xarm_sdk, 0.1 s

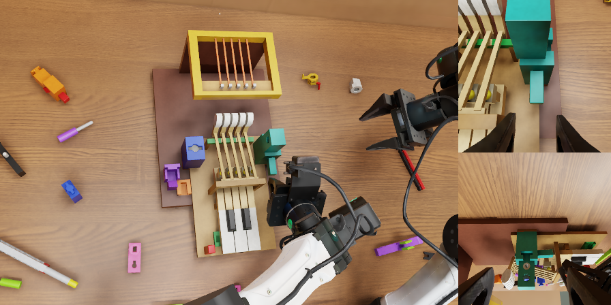R 377 -251 188, -4 49 -87, -100 -6 1, 60. L 291 -81 120, 70 3 -71, 4 -100 -1, 32. Camera 140 206 860, 27 -23 -93, -6 -97 23
right.set_servo_cartesian([377.3, -250.6, 188.1, 179.4, 29.7, -87.1])
right.set_gripper_position(538)
left.set_servo_cartesian([290.7, -80.6, 120.2, -179.4, -44.6, 2.1])
left.set_gripper_position(283)

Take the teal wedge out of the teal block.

right.set_gripper_position(541)
left.set_servo_cartesian([291.4, -80.7, 119.9, -179.6, -44.6, 2.2])
left.set_gripper_position(281)
